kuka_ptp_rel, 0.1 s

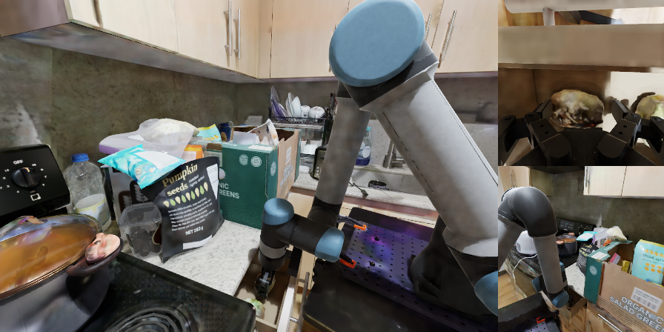R joints -176 -52 136 -180 -97 173, 419 130 345, 11 -12 -99, -17 98 -14, 82. Camera 220 575 885, 50 -81 -31, -85 -53 1

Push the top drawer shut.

PTP_REL {A1 -0.54, A2 -3.45, A3 0.39, A4 3.37, A5 1.77, A6 -0.40}
GRIP(82.2)
